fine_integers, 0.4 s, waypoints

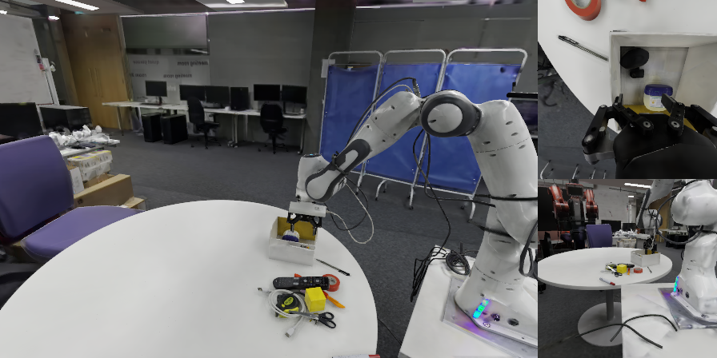R 604 61 74, 0 0 -100, 89 46 0, 82. Camera 147 882 681, 58 -73 -37, -77 -63 4
60374,6082,7408,16291,26844,39,8247

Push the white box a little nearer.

60326,7447,11232,16326,26821,-92,8201
